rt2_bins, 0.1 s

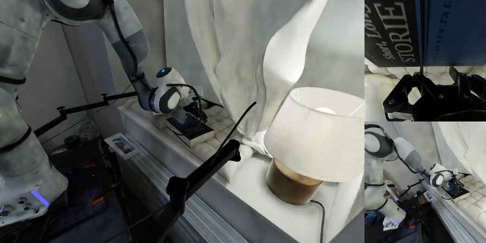R 697 17 97, 61 1 -79, -1 100 1, 63. Camera 205 -550 537, 47 71 -52, 84 -55 0

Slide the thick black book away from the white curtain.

0 126 128 128 128 129 128 69
